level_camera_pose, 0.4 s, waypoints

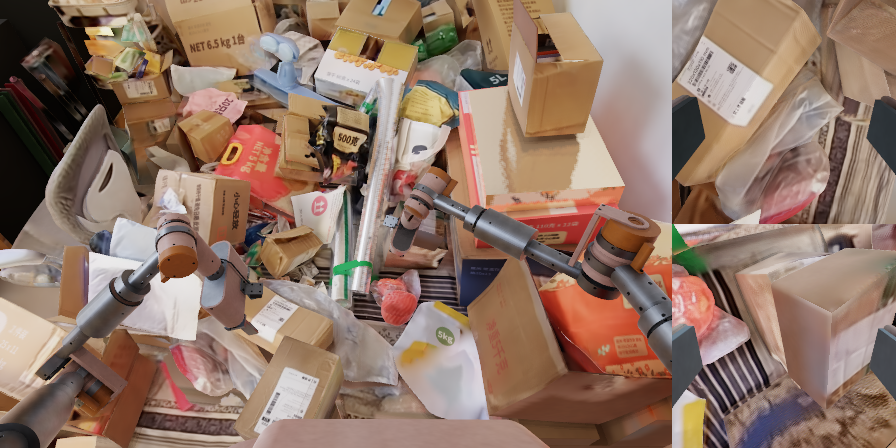R 162 828 706, 6 85 52, 39 -49 78, 78. L -196 761 434, 25 97 2, 8 0 -100, 78. Camera 1074, -2 74 67, 100 2 0
R540707426506585552539451578078 L451690359525597502508500400078

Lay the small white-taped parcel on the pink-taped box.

done
